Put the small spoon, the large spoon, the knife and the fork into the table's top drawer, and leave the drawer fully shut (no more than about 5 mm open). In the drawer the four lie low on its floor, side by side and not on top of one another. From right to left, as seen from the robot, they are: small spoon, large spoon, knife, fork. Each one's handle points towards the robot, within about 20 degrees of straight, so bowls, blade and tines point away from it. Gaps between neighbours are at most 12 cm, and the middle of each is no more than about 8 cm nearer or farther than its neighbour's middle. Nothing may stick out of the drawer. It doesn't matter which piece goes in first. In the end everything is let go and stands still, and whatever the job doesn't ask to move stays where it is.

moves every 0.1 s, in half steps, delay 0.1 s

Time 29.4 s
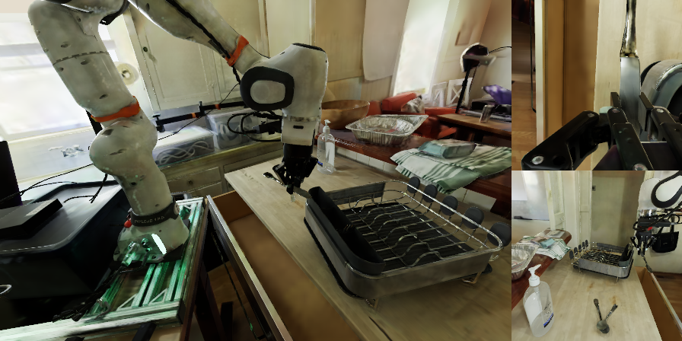C526 R517584383489599513587503549021e423453377

R484564551501506498490
R486568552504506498490
R483576560504506498490
R487562546
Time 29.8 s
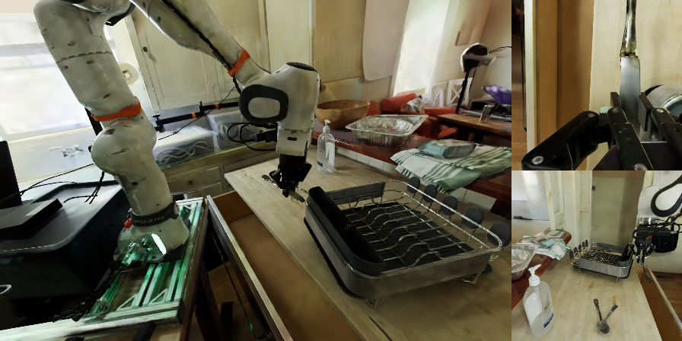C526 R514592392489598516588502548021e428454379

R485566545503502499490
R486568547
R484574555504502498490
R487562541
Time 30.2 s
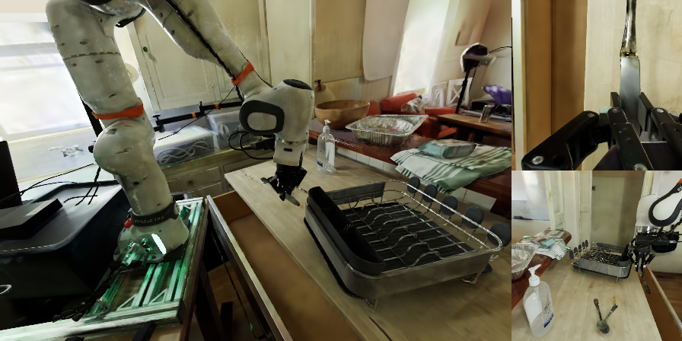C526 R512600400488598518588502548021e434455382

R485566542501500498490
R485568545501500498490
R484574551503500499490
R486562536
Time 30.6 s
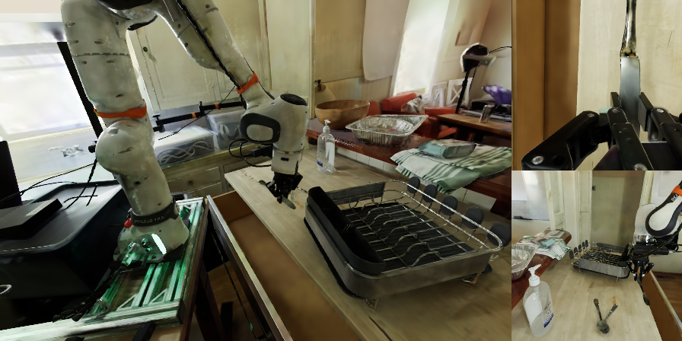C526 R510608408487597521587501549021e440457386

R490566524
R496564514
R501562510
R504550505498502496490
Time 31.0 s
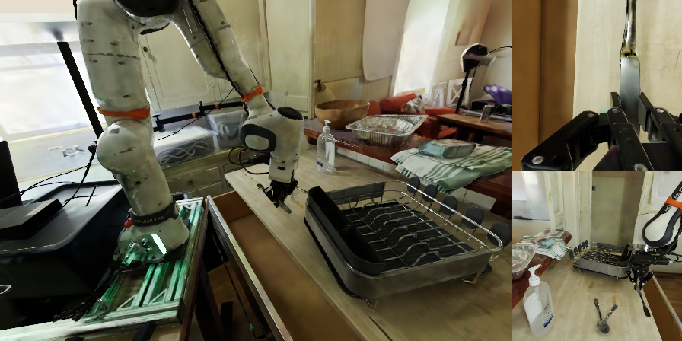C526 R508617413487597522587501549021e447460391

R507546500
R509542493
R509538489
R508532486
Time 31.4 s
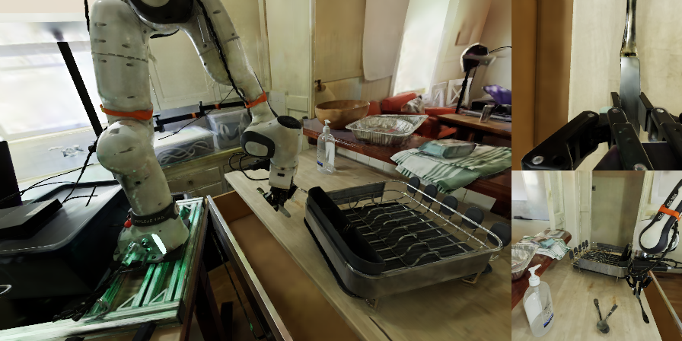C526 R508622415487596523587500549021e452463393

R508530486
R506528485495504497490
R506526485495504497490
R506524485
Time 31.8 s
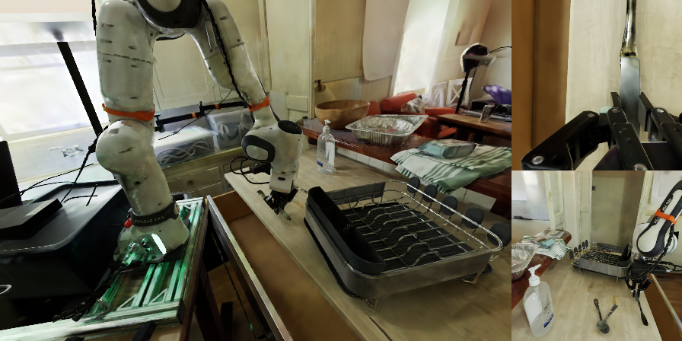C526 R508625415487596523587501549021e455465394

R506524485
R506518485
R506514485
R506510485
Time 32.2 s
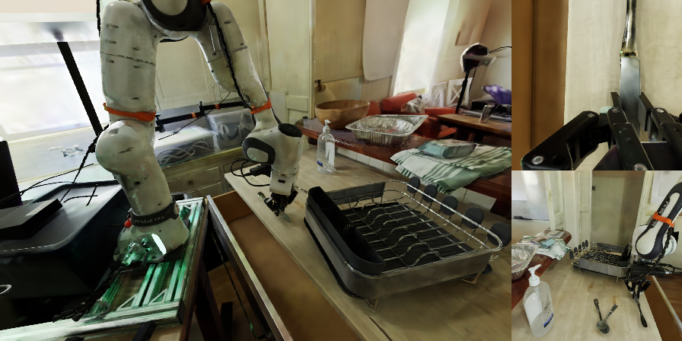C526 R508627415486596522587501549021e456466395

R506508485
R504508486
R503508488
R499506490
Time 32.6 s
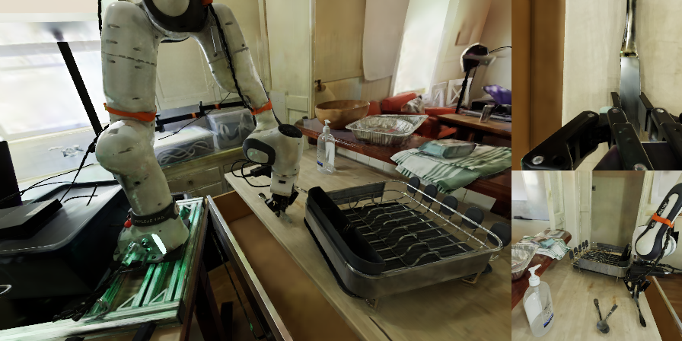C526 R509628414488597521588500548021e457466395

R497504494
R497500498
hold
R497498501
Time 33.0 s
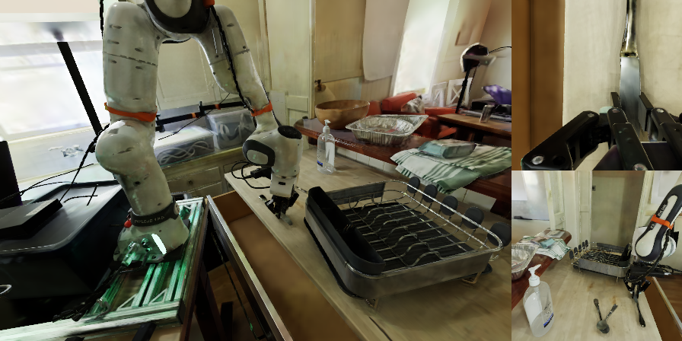C526 R509629413488597521588501548021e458467395

R497498501
R497498501
R497498498
R498498499
R498496499
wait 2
R500496500501500498517
R500496500501500498517
R497496501503500499517
R497496501502500501509
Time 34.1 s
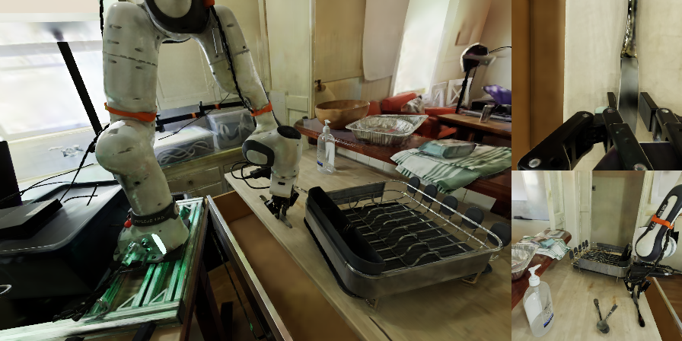C526 R509628413489597521588500548037e457467395

hold
hold
hold
hold
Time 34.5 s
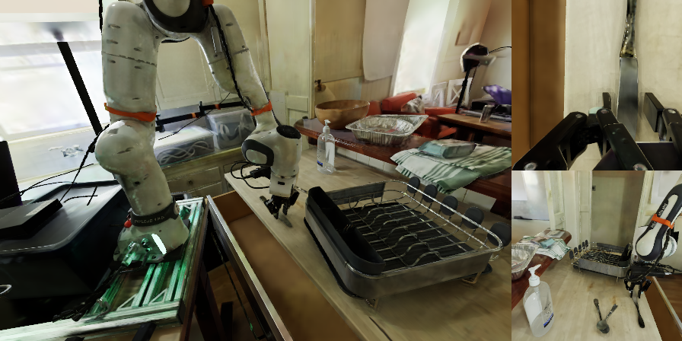C526 R509628413489597521588500548038e457466395

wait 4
R499470509493500496500
R501440514484500491500
R490436541474500485500
R477442567468502479500
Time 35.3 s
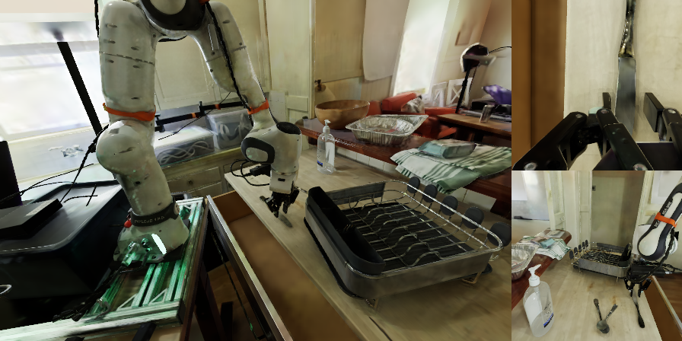C526 R509624414490598516587501549038e453464396

R466458582468504476500
R456476588468504476500
R455488585469504477500
R459496578472506477500
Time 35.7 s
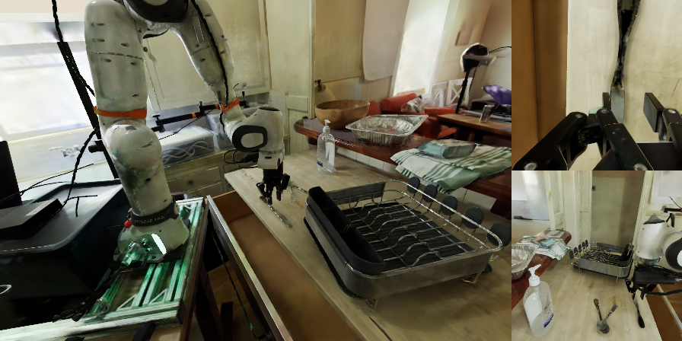C526 R502619426499600497586503550038e443460400

R474498559481506482500
R481500552484504484500
R489500542485504486500
R493502535484504488500
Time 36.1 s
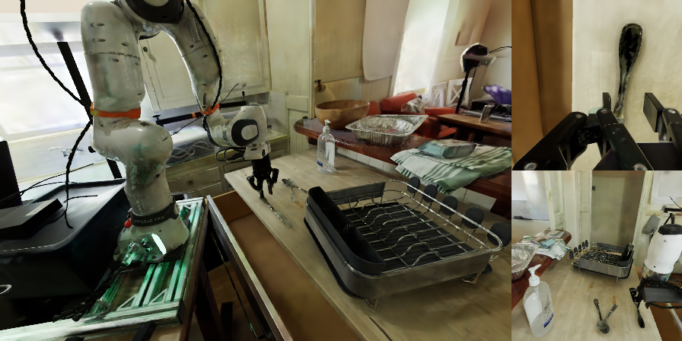C526 R496618435506599488587501549038e438460405

R496502535484504488500
R503504534485502489500
R508504530487502490500
R512504528487502490500
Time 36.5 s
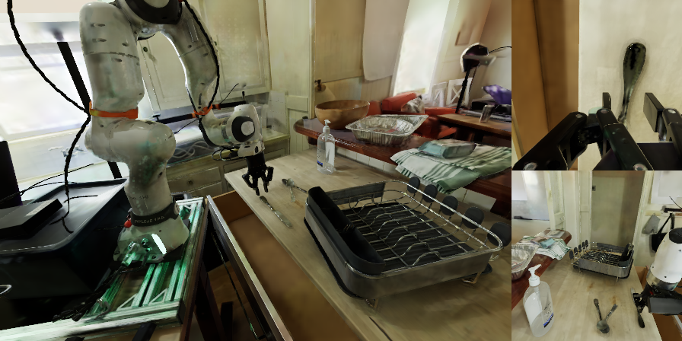C526 R493618439508598483587501549038e435460407

R514504524487502490500
R513504526489502491500
R512504528490500489500
R513504521492500490500
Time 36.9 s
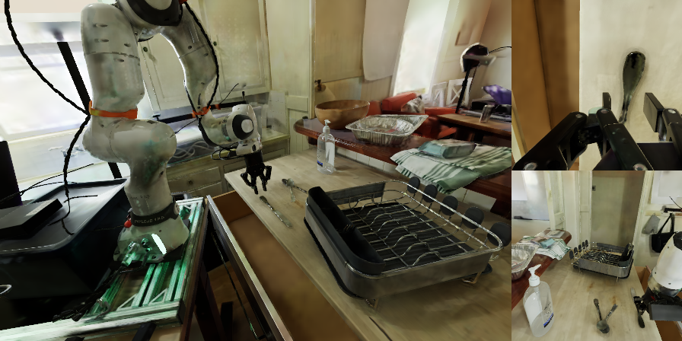C526 R491618441510597479588502548038e434460409

R516504516493500491500
R518504513495502492500
R519504511495502492500
R519502511497500494500
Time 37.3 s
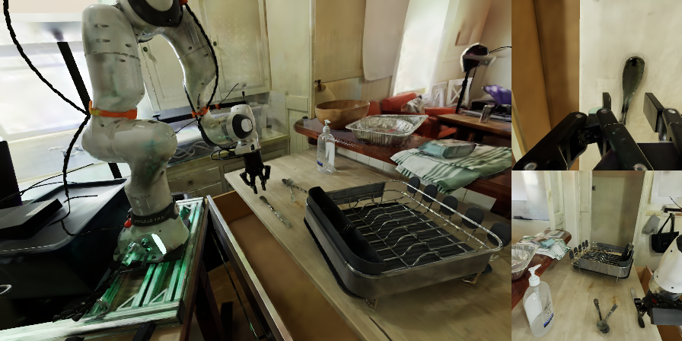C526 R491618442511597478588501548038e434461411

R519502511497500494500
R515502511496500495500
R509504508
R507504504
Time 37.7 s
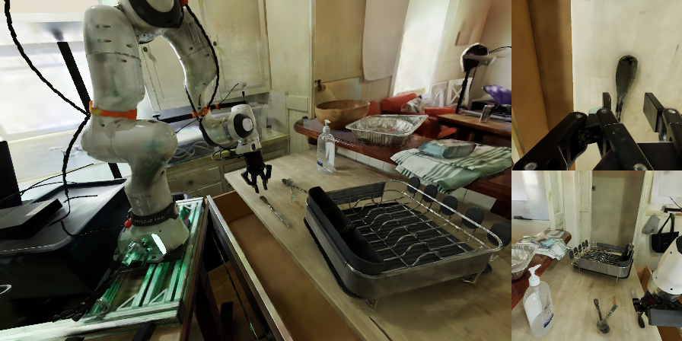C526 R493618443513596476588500548038e434461412

hold
hold
hold
R498496499
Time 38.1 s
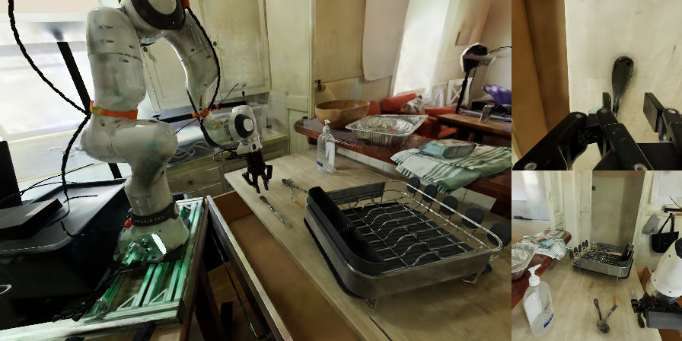C526 R494619443514596475588500548038e434462414

R497496501
R496496500
R496496500
R496496500
R496496500
R496496500
R497514501502504501500
R497528501502508501500
R497540501502512501500
R499548502502512501500
R501544505502510501500
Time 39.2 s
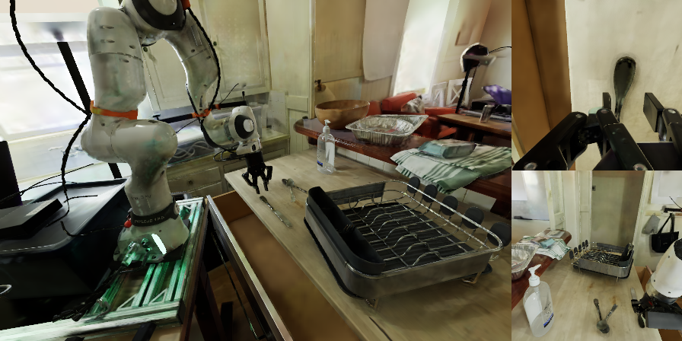C526 R493620443512596474589501545038e434463415

R507542509503506499500
R508540510503504499500
R508538510
R508536510
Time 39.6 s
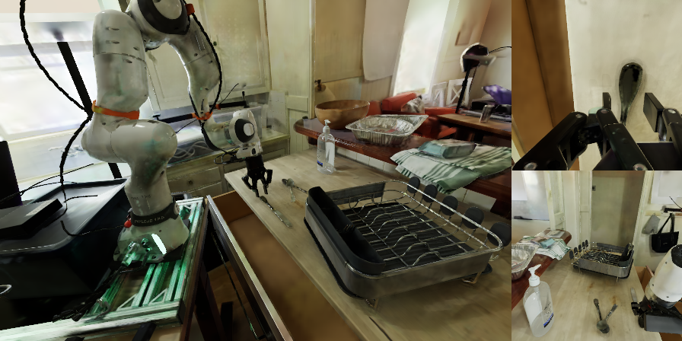C526 R493624442512596474590501544038e435465418

R507534511505504499500
R507532511505504499500
R508530510
R508528510
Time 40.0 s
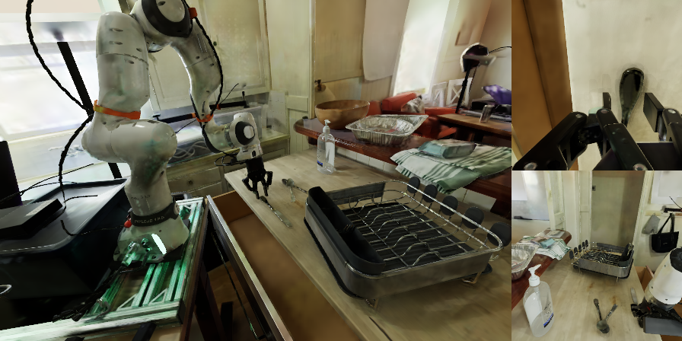C526 R493626442512596474590501544038e436466420

R508528510
R507526511
R506524510
R506522510
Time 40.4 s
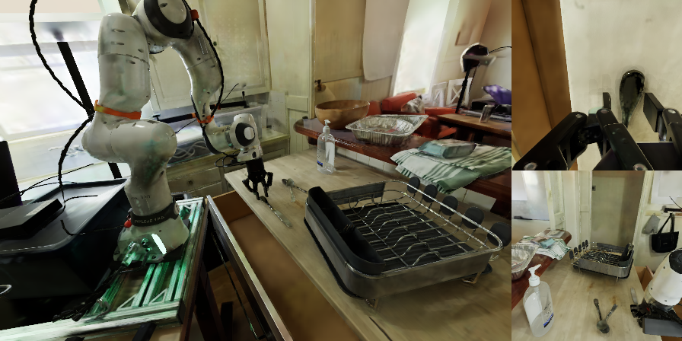C526 R493627442512596474590501544038e437467421

R507520509
R507520509
R507518509
R506518506
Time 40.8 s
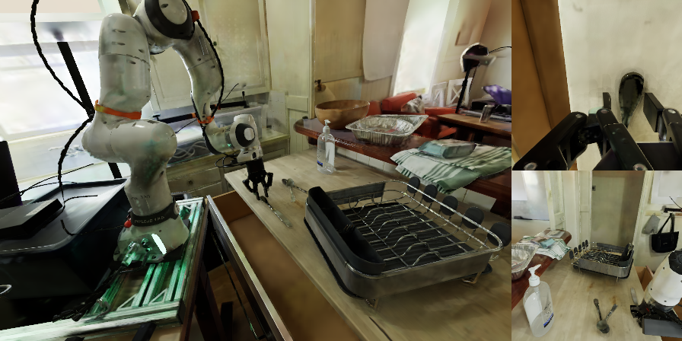C526 R493628443512596475590500543038e437467422

R504512505
R502508504
hold
R500500500
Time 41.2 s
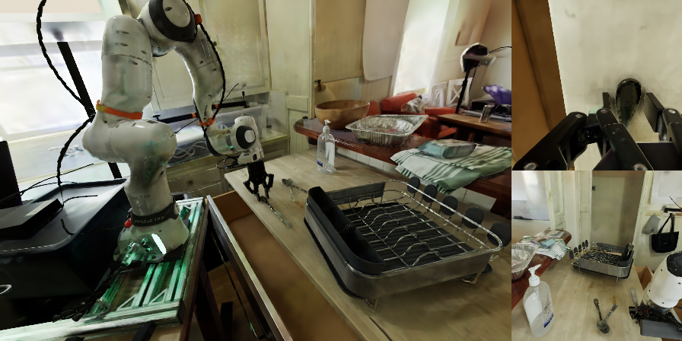C526 R494629443512596475591500542038e438468423

hold
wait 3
R498500499500500500462
R498500499500500500462
R498496499500500500465
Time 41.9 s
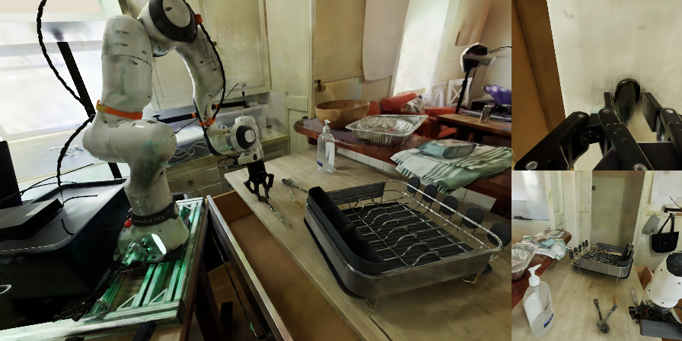C526 R494629444512596476591499542025e438468423

R496492495500500500475
R496492495500500500477
R496492495500500500477
R496492495500500500477
R496492495
R496492495
R496492495
R496492495
R495476497
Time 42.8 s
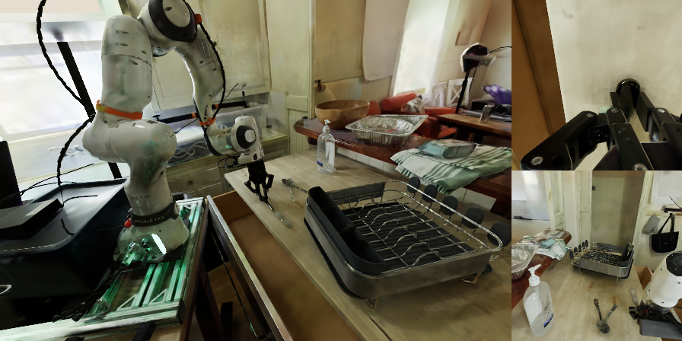C526 R494629443512596476591499542023e437468423

R494458499
R494420499
R492386498
R491402499
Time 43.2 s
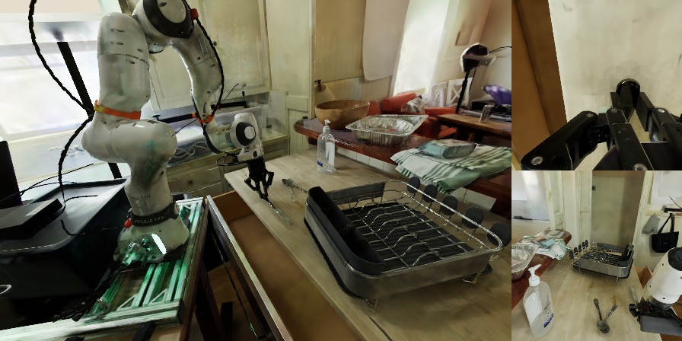C526 R495622443513596475590499543023e436465418

R488430497
R487464495
R489486491
R492496493
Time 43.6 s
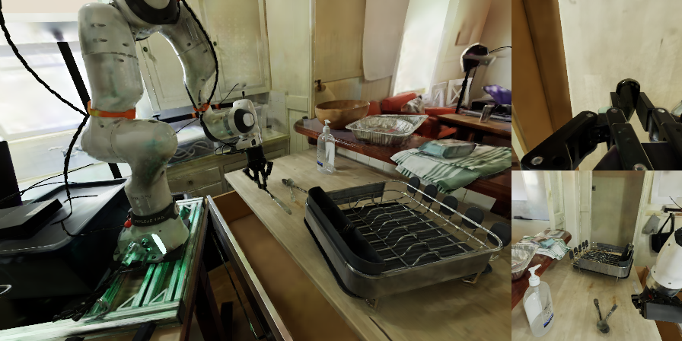C526 R494614444512597478591499542023e433460408

R496498495
hold
hold
R504496500
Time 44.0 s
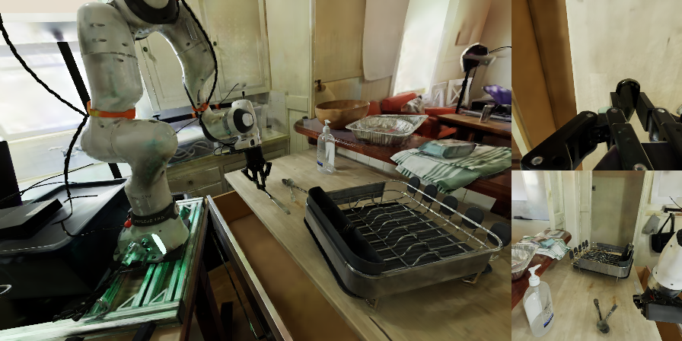C526 R493614443512596476591500542023e433459408

R504496500
R505496503
R503496502
R503498502
hold
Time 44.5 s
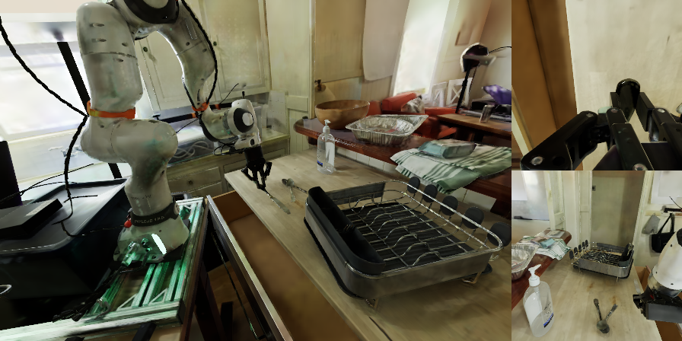C526 R493613443512596476591499542023e433459408

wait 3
R501506470500504507490
R499508442502508513490
R499512416505512519490
R494512427508508518490
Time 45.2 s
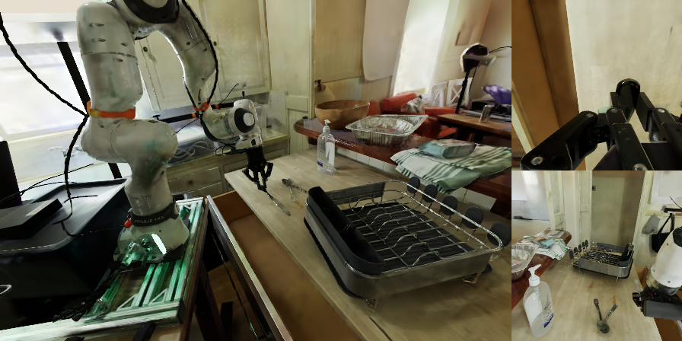C526 R494614438508596474592502539023e434459407

R489510424508508521490
R485510424510508522490
R483510414512510523490
R485508431512506519490
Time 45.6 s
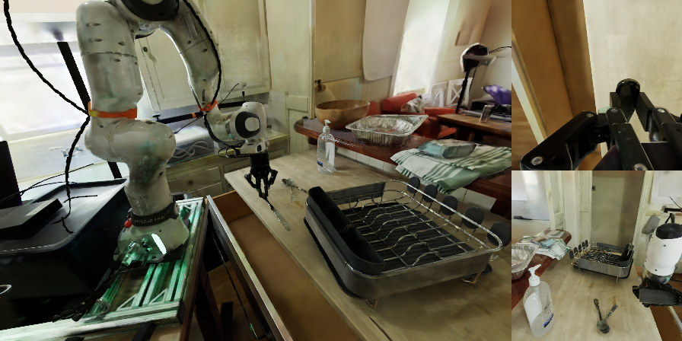C526 R494616426498597476594510533023e436459403

R487508427512506519490
R485508426513506517490
R485510415512506519490
R487508432511504513490
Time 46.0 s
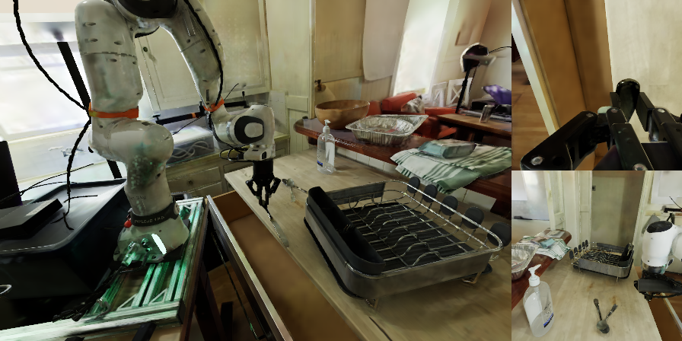C526 R494617414489597479594517530023e438458399

R488506430512502512490
R489508428513500510490
R490510418516498509490
R492508435515500506490
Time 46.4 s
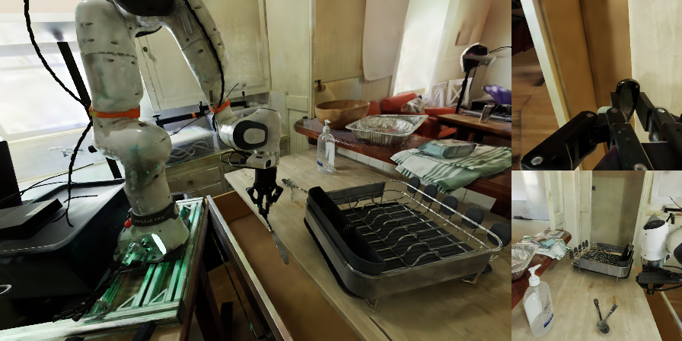C526 R493618402483597481593522530023e440458396

R495508430515496502490
R496510428518492497490
R498512417519490495490
R496510435517494494490
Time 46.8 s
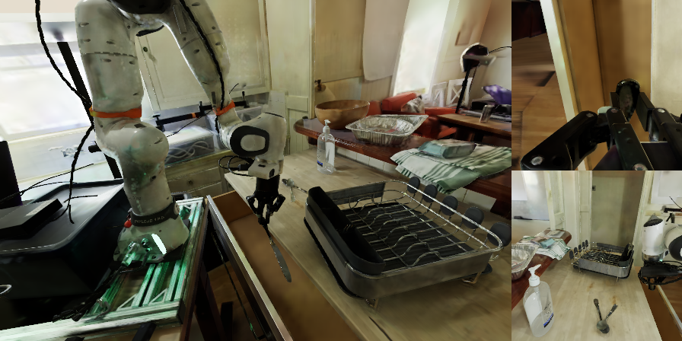C526 R493619390481597485592523533023e441458392

R498508432517490491490
R500508428519486488490
R500510417520482486490
R498506432517486487490
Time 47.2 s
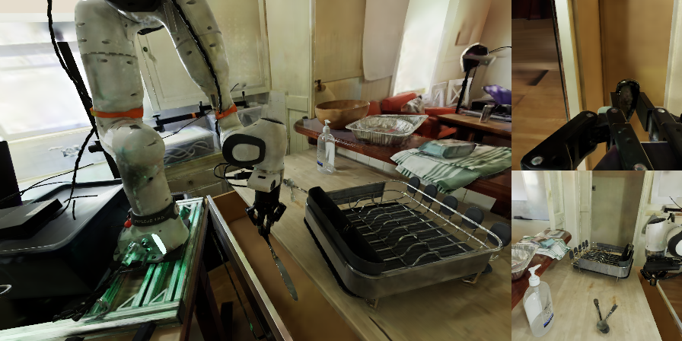C526 R493621379484598491590518540023e442458388

R496502428515482486490
R495498425517478487490
R492496414518474485490
R495496434514482488490
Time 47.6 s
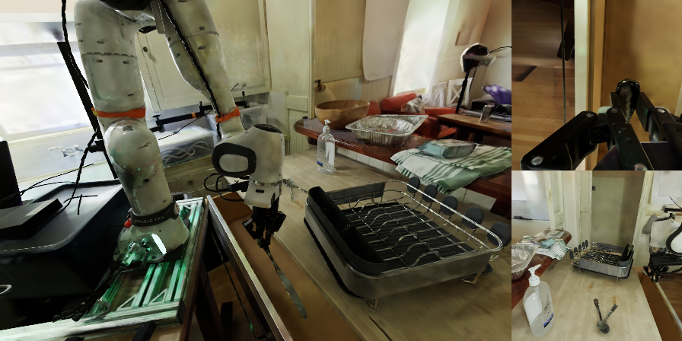C526 R492621368488599497586512549023e443458384

R489486431514474488490
R484478433515466490490
R486478445514470492490
R480476444517466494490
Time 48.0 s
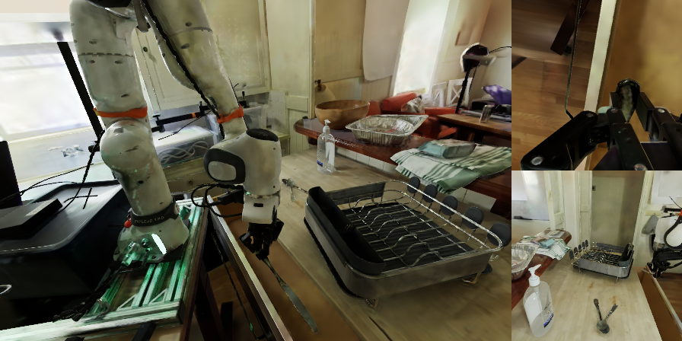C526 R491620358490600501579507561023e441457378

R472476444520460498490
R481510449518458501490
R496542456515458502490
R507556465510466503490
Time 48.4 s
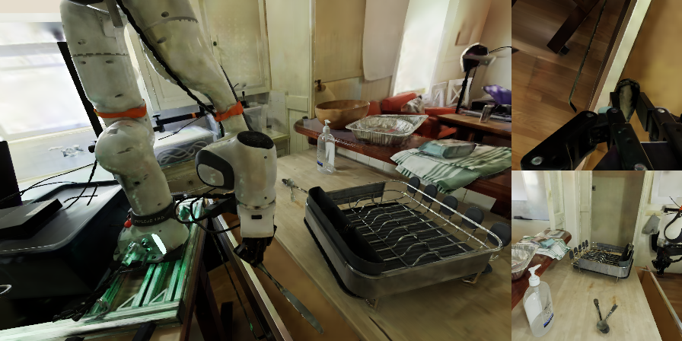C526 R487618352490599510566499575023e440457375

R517570471501460503490
R526576476496454502490
R533572480495448497490
R538566478492446493490
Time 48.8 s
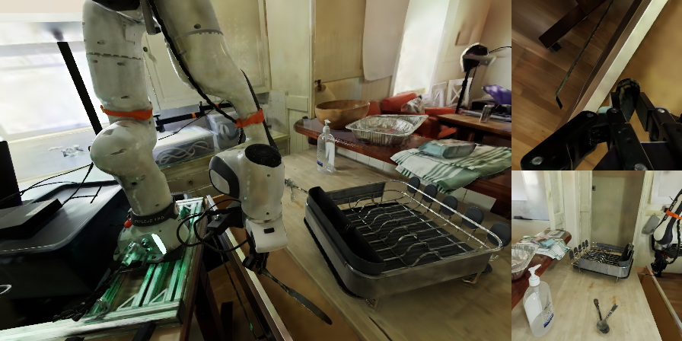C526 R491626352487599510548497588023e451462378

R540562479492446490490
R539558481493448489490
R541556482493448489490
R538554483491448488490
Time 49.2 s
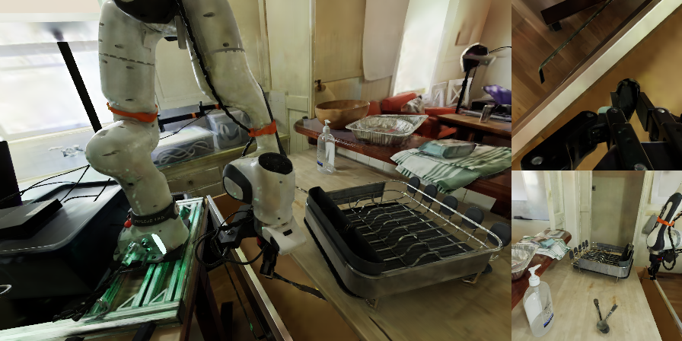C526 R497632353489599506521497598023e460467379

R538558483491448488490
R537562485494448487490
R528582484495448488490
R523598481495448488490
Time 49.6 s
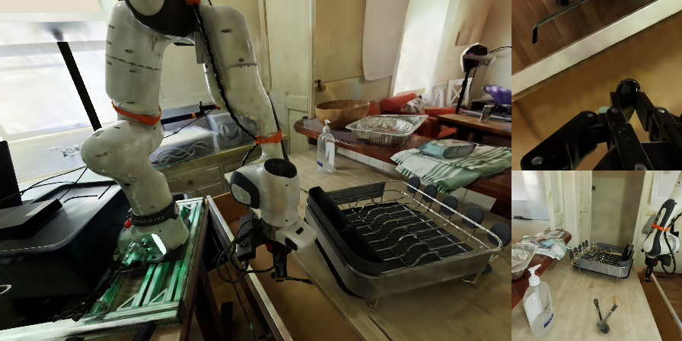C526 R503638355494600502494498600023e467472375

R510584478496464491490
R502594478498470492490
R500600479498470492490
R498606483498468492490
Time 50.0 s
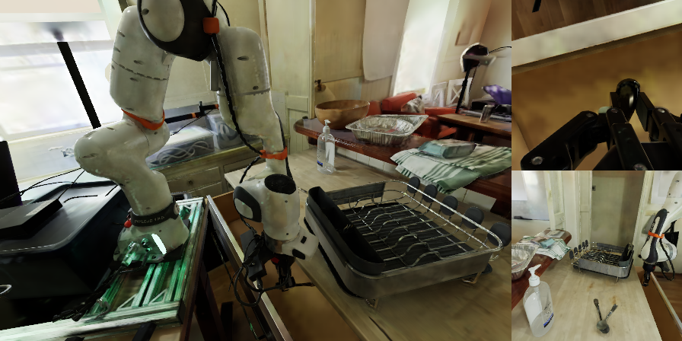C526 R504649354498600502476498597023e474481366

R497588485498474492490
R496586486498478492490
R499576490498480492490
R501570491498480492490
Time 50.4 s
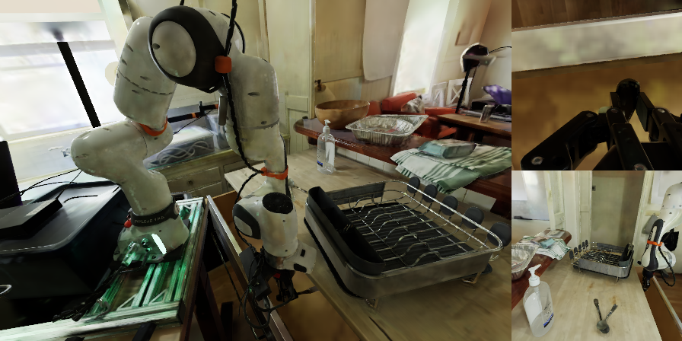C526 R504660353500600502464498593023e479491358

R501564491497482494490
R500556493499486495490
R500548493499488495490
R498536492499492495490
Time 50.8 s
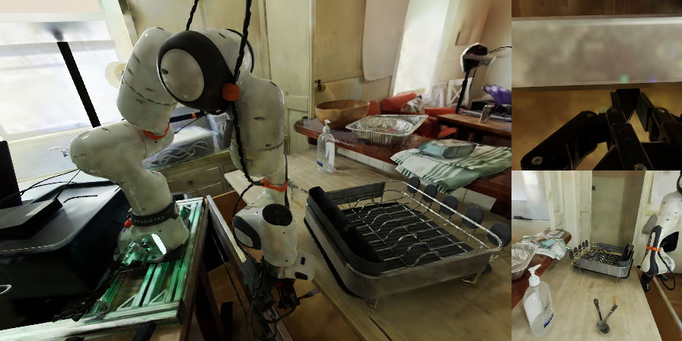C526 R504667352500600502457498590023e482498354

R498530492497494494490
R497530494497496494490
R496530495498498496490
R496532495
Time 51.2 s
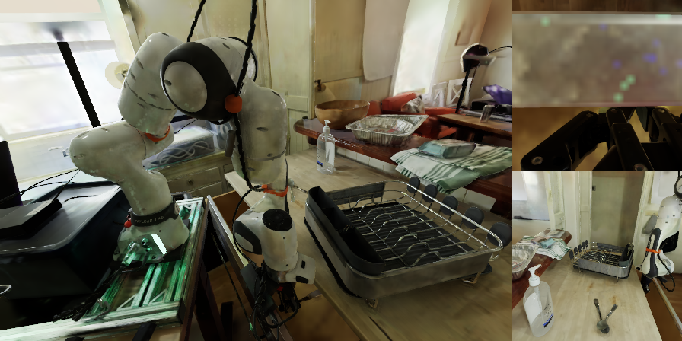C526 R504669352501600502456498590023e483501353

R496530495
R495524492
R494520494
R492516493496498495490
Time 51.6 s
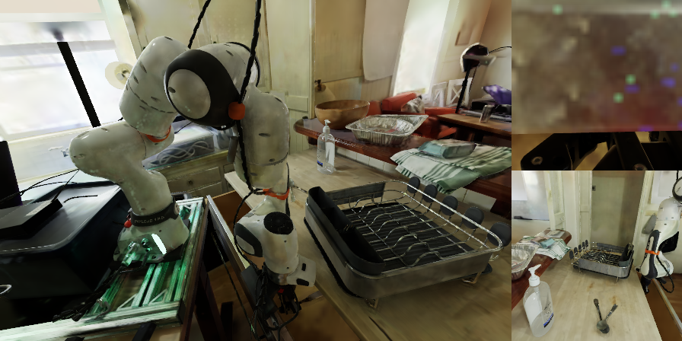C526 R505672352501600503456498590023e484503352

R492514493496498495490
R492512493498498496490
R492512493
R493510496
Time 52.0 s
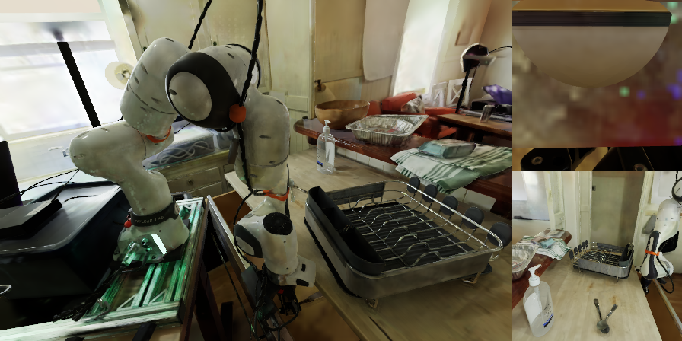C526 R504672352501600502456499590023e484504352

R495508497
R497504498
hold
hold
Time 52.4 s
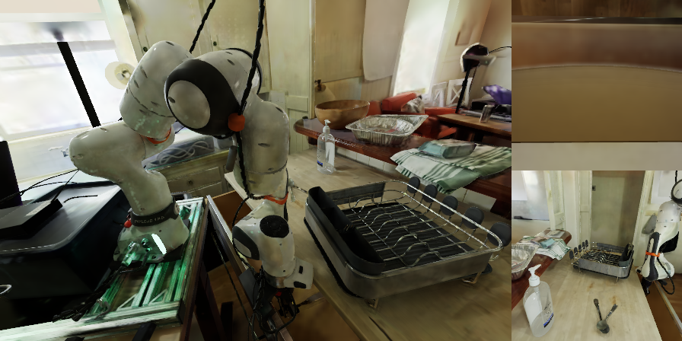C526 R503674351502600502455500589023e484506350

R504498500
R502498501
hold
hold
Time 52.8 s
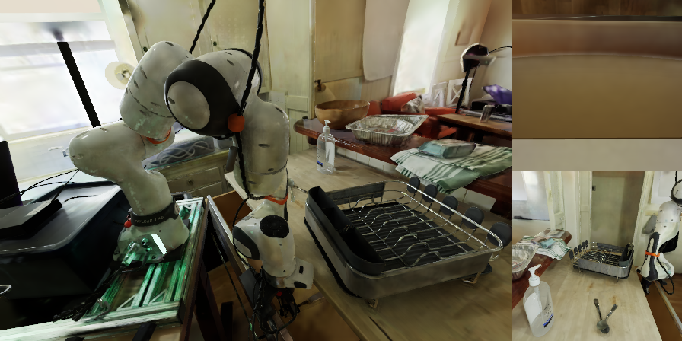C526 R504674351503600502455500589023e484506350

hold
R500498500500500500515
R500498500500500500515
R500498500500500500515
R500498500500500500509
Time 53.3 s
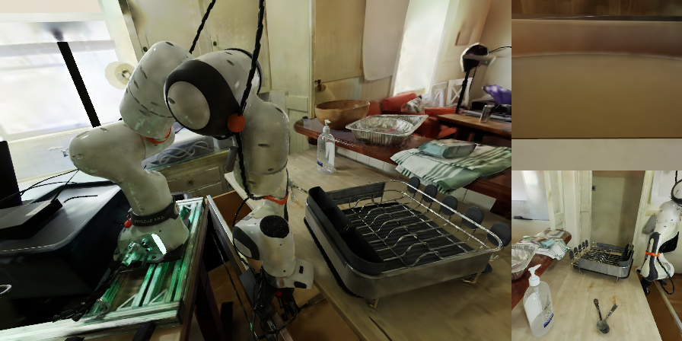C526 R504674351503600502455500589038e484506350

hold
hold
hold
hold
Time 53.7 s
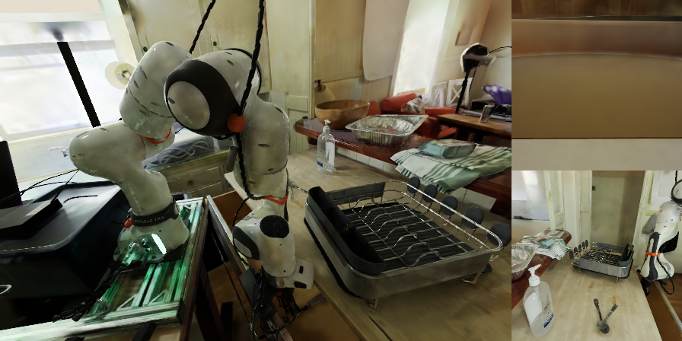C526 R504674351503600502455500589038e484506350

hold
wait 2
R500452500
R499404502
R498362503
